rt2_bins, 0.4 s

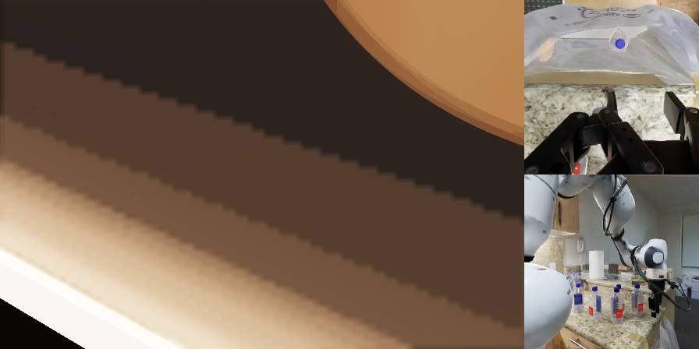R 547 -83 78, 0 2 -100, -100 -1 0, 49. Camera -23 871 741, 40 -67 -63, -86 -51 0

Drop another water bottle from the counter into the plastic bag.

0 162 176 178 128 128 128 84
